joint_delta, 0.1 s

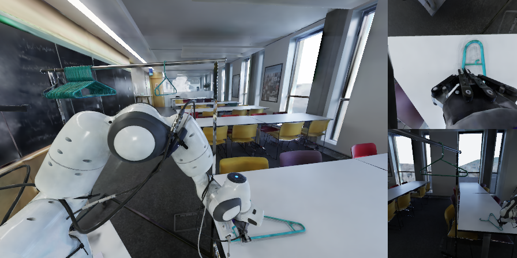R joints -37 35 6 -122 -10 166 18, 526 -301 27, 14 -8 -99, 64 77 3, 8. Camera 54 -458 683, 70 65 -28, 67 -74 -3

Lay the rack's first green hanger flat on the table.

R516520484517492508511492
